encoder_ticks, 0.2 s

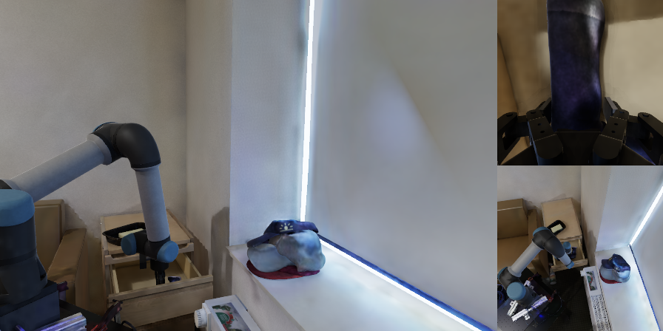R joints -187 -24 104 -170 -90 -143, 570 64 -151, 0 0 -100, 69 72 0, 59. Camera -384 -817 548, 88 45 -13, 45 -89 2
-80,1775,3228,118,1025,418,59

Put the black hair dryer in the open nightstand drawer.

-80,1761,3236,125,1025,418,78
